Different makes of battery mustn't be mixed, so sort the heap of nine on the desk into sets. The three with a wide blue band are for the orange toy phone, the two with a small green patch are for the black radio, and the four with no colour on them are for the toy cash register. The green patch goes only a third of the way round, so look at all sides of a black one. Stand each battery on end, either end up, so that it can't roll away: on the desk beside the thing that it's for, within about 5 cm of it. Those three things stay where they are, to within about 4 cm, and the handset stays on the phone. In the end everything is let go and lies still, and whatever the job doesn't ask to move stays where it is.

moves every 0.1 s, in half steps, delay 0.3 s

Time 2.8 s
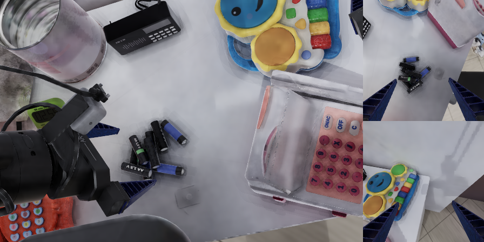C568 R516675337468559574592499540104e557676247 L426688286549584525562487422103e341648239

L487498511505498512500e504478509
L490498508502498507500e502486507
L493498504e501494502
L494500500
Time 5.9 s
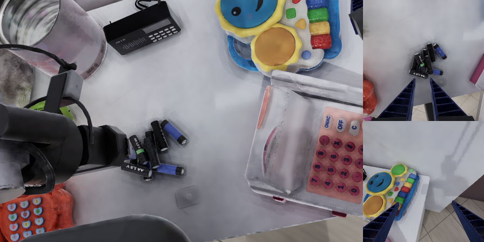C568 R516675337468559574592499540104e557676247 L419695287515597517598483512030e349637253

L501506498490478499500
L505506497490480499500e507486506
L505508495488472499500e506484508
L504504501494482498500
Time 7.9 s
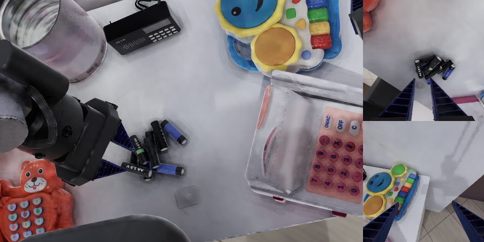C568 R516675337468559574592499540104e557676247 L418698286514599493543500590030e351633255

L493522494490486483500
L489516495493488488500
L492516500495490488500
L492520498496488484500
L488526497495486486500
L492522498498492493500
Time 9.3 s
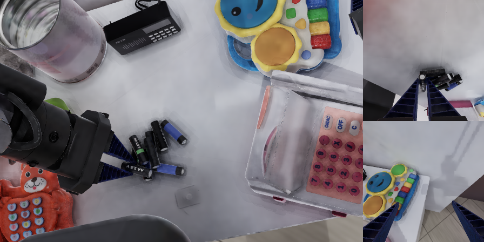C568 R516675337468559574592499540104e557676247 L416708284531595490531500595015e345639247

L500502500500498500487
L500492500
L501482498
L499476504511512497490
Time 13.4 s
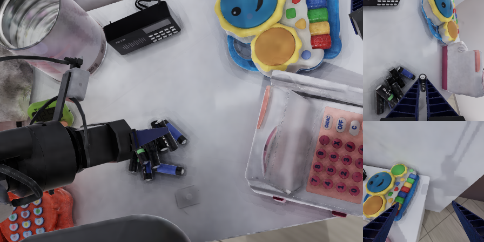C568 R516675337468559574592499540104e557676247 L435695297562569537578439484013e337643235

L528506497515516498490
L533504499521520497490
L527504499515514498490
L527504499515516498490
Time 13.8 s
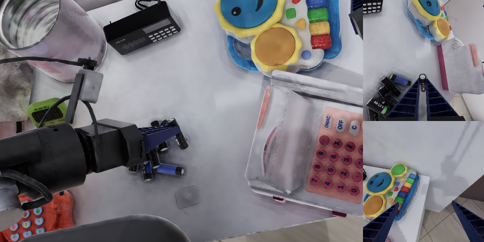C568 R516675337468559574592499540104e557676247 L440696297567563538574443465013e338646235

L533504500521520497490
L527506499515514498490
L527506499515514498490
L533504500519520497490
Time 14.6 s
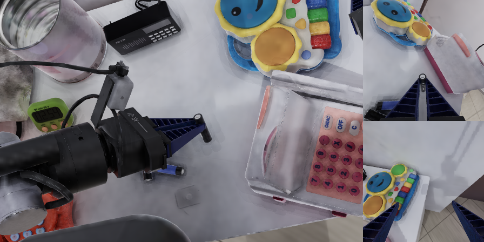C568 R516675337468559574592499540104e557676247 L449697298577552537562455436013e341652237

L529502499517516498490
L533502500521520497490
L527504499515514498490
L527504501517514498490
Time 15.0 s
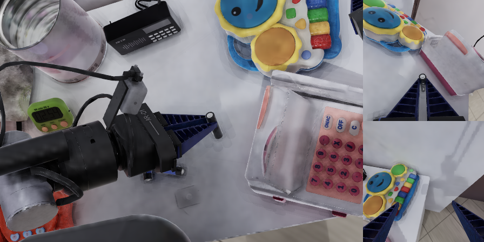C568 R516675337468559574592499540104e557676247 L454697299580547536555464424013e343655239

L533502500523520498490
L525504498515514498490
L525506500516514500490
L531506500525520500490
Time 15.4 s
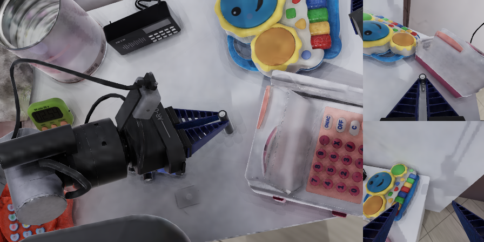C568 R516675337468559574592499540104e557676247 L459698299585542533545477414013e345657241

L531510500527522499490
L525514500526520496490
L515516500513512497490
L509516498
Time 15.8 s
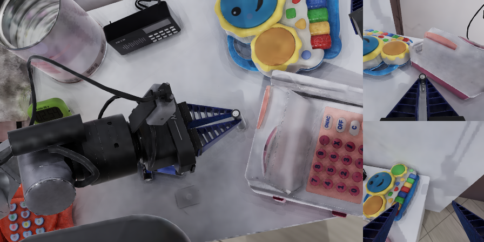C568 R516675337468559574592499540104e557676247 L464699300589536527531495405013e348661243

L507510498
L507506496
L507504496498500499518
L507504496498502499518
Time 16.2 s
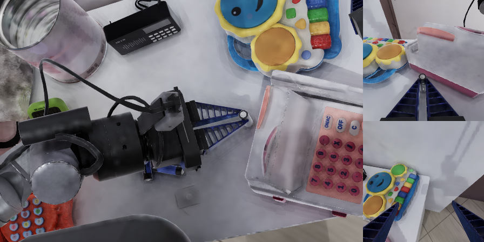C568 R516675337468559574592499540104e557676247 L465702300590534525527501404013e350665242

L506502493500502500514e505516495
L507498496e505514495
L500486492
L492474492
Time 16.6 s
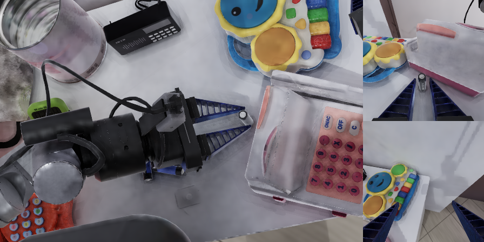C568 R516675337468559574592499540104e557676247 L465703300590535525527500404029e350665242

L475466491500504515500
L467462491501506529500
L470462488507512537500
L471472486506514539500
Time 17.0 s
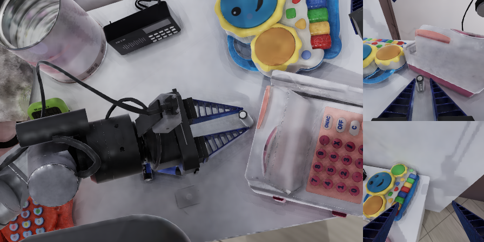C568 R516675337468559574592499540104e557676247 L464700299590536524526499404029e349664242

L481484493504508524500
L494494500502502507500
L496502501
L496502501
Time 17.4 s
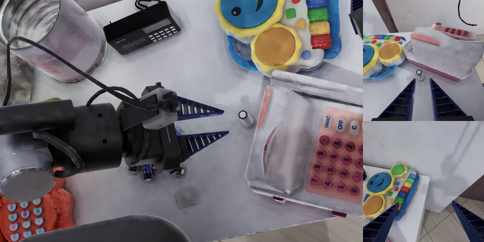C568 R516675337468559574592499540104e557676247 L458693297581556519518507402029e347649247

L496502501
L496504501
hold
hold
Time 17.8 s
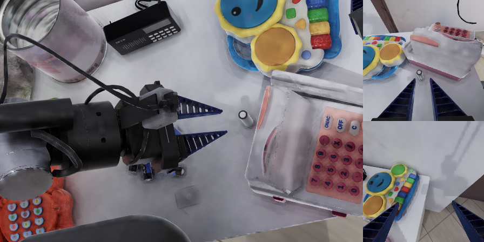C568 R516675337468559574592499540104e557676247 L458693296581556519518507402029e347648248

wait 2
L489502495500508515500
L479504492502516530500
L479502494504518532500
L482506489502520532500
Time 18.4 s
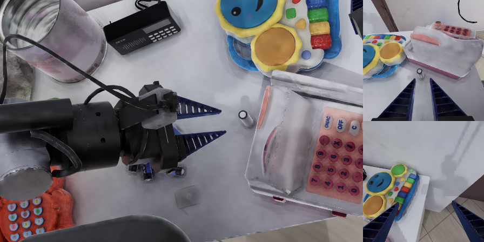C568 R516675337468559574592499540104e557676247 L456694296578560517516507402029e347646249

L485506486502522532500
L485506488502522532500
L487508488502522532500
L487508488502522530500
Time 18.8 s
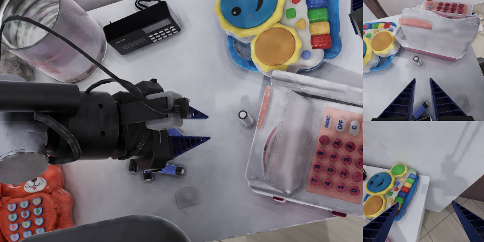C568 R516675337468559574592499540104e557676247 L451696295565575511503512401029e350641254

L487508488502524530500
L487510488502524530500
L489510489504524530500
L487512488504526530500
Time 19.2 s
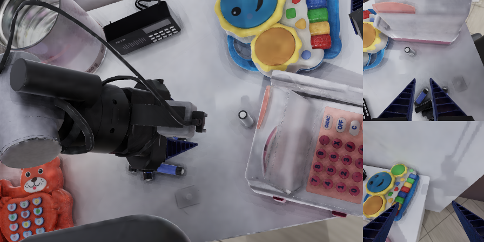C568 R516675337468559574592499540104e557676247 L446697293548588504485512402029e357635260

L489512489504526530500
L488510491504526530500
L490510489505528528500
L490510491505528526500
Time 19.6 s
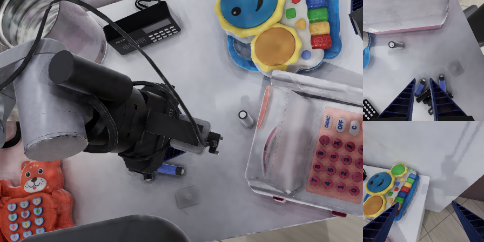C568 R516675337468559574592499540104e557676247 L442699291528596500467510406029e365631265

L490510491505528526500
L490508491505530526500
L490508491506532522500
L490506491507534520500
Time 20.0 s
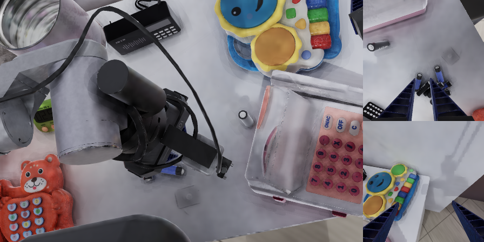C568 R516675337468559574592499540104e557676247 L438701290508600501449505414029e373628269

L490504489506536518500
L492500490506536516500
L496500493504522509500
L494496492503524505500e495476495
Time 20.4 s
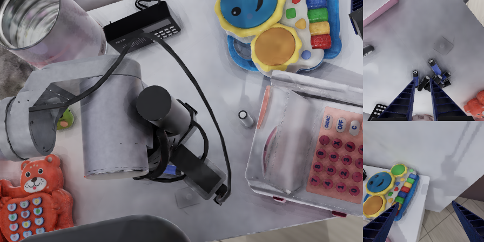C568 R516675337468559574592499540104e557676247 L435702289493600505431499428029e379625271

L487492493503534503500e482472489
L473482491505538497500
L470478490504538493500
L483486493502522494500
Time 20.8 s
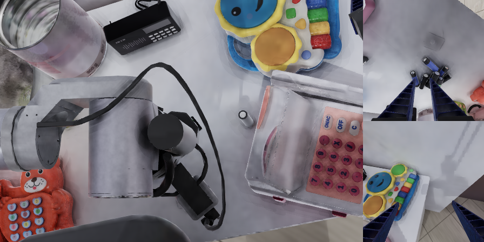C568 R516675337468559574592499540104e557676247 L432701287489599511416496446029e378622270

L497498495501506498500
L503502497
hold
hold
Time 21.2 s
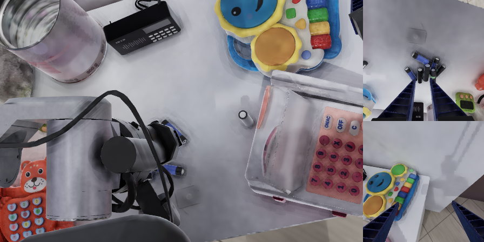C568 R516675337468559574592499540104e557676247 L428698286494599515408500460029e371619267

hold
L500508494506486500496
L496516491513474499500
L492522492517484505500
L488522497520494510500
L491518495514514510500
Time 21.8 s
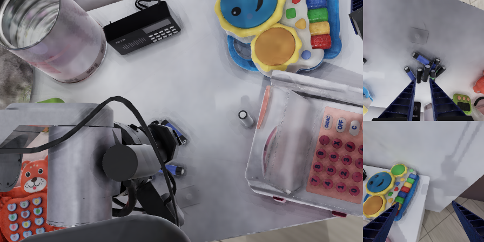C568 R516675337468559574592499540104e557676247 L428699286493598518412502453027e371619267

L495516495506532508500
L499516496502536507500
L497516497500534508500e495488495
L497516497500518506500e502486499
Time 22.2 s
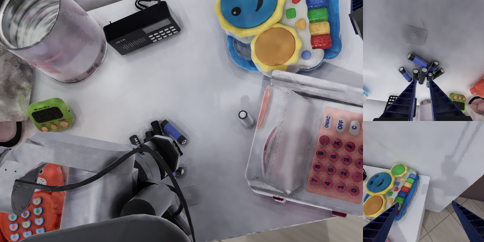C568 R516675337468559574592499540104e557676247 L426703286489595529411504455026e373620268

L496516501
L501516498
L503516495
L503510497498502499474
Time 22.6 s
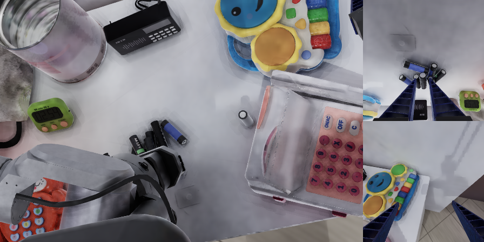C568 R516675337468559574592499540104e557676247 L425706286490594532404500471026e372619268

L503506497498502499474e504490499
L502502499498500499487e504488499
L501502496498500499487
L501502496500500500487
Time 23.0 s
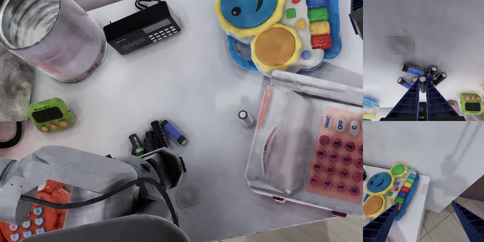C568 R516675337468559574592499540104e557676247 L425708286491594532404500471013e373620268

L501492496
L501482498
L508468500491488494490
L516460502482476489490
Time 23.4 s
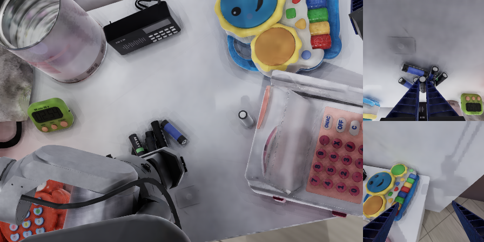C568 R516675337468559574592499540104e557676247 L426708286491594532404500471013e373618268

L528460510481470485490e498474491
L535462509482470481490e500480494
L535464509482472481490
L533468509482472481490
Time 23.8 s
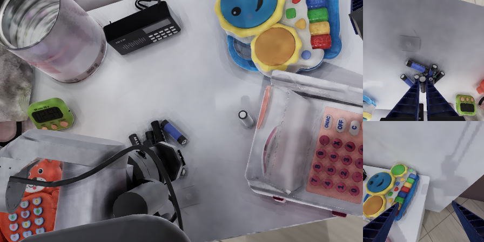C568 R516675337468559574592499540104e557676247 L428703284492597521408501462013e372616267

L521482508491482487490
L506492508497494495490
hold
hold
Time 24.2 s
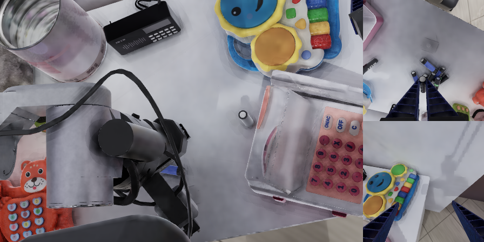C568 R516675337468559574592499540104e557676247 L434697285501600508417506445013e372614266

hold
hold
L513498499495490488490
L525500498487480480490
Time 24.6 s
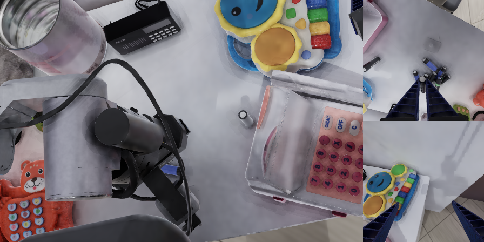C568 R516675337468559574592499540104e557676247 L435697285502600507418506444013e372614266

L518500503490486485490
L519500505490486483490
L526498503485480477490
L528498503482476473490e472542495
L528498505482476473490e471548492
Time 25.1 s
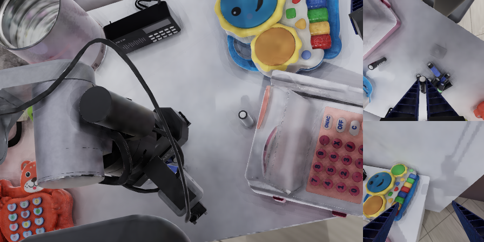C568 R516675337468559574592499540104e557676247 L438697285513599501424510436013e369617266

L528500505482476473490
L527500507485476471490
L525502507485478471490
L525502507482478473490
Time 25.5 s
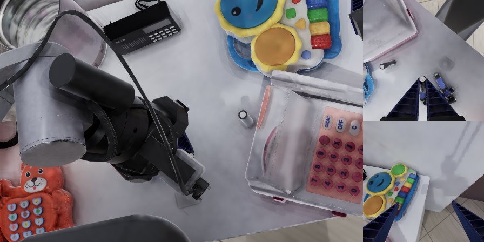C568 R516675337468559574592499540104e557676247 L444696285531595493438514423013e364624264

L527502509483478471490e477554486
L524502511485478471490e476560481
L525502509485478471490
L525502509485476471490
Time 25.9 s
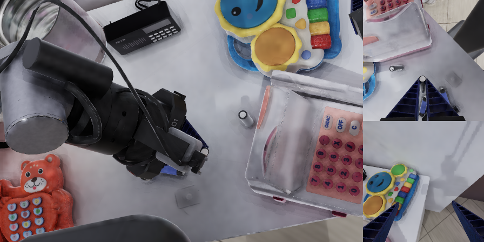C568 R516675337468559574592499540104e557676247 L450696286551585488454516413013e359631261

L523504508485478471490
L523504506485478469490e481562470
L521504506487478470490e485570465
L524504502485478469490
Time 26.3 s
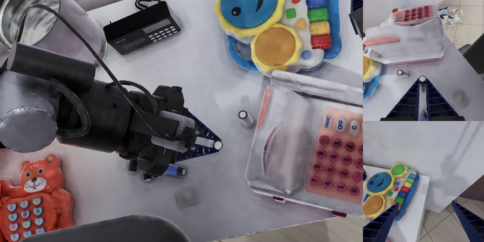C568 R516675337468559574592499540104e557676247 L456696288570571490472514405013e354642257

L527504499485480469490
L525504498488480468490
L521506497488480468490e501580449
L518510496486480467490e508590440
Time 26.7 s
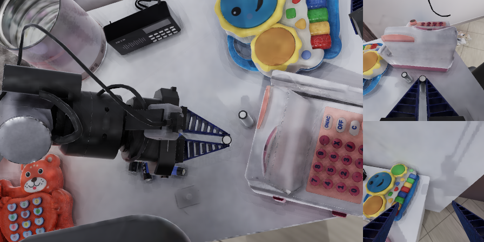C568 R516675337468559574592499540104e557676247 L459697290584554497491508401013e351654250

L511512497491490481490
L505512497496496493490
L506506500e516532488
L507506498e518536486
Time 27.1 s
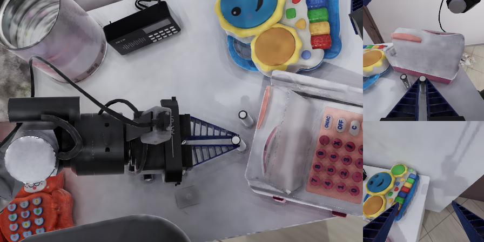C568 R516675337468559574592499540104e557676247 L462699290593536505505500400013e350667241

L506500500501500498517
L504498499500502500517
L507498498500502500515
L507496498e517524492
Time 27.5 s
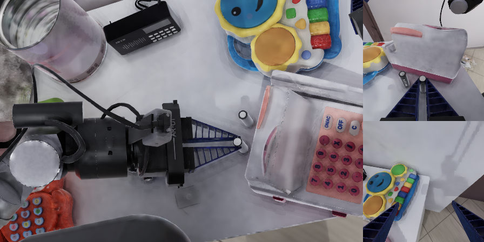C568 R516675337468559574592499540104e557676247 L462701290594534506506500400014e352672238

L499486498e512524487
L488474499
L480468499487490503500
L471470499475480508500
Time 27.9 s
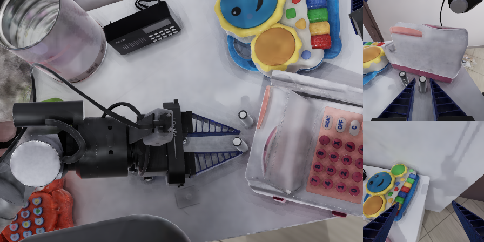C568 R516675337468559574592499540104e557676247 L462701290594535505506500400030e353674237

L471470499475478508500
L471472499475478508500e472468490
L471478499473476507500
L472480497475476508500
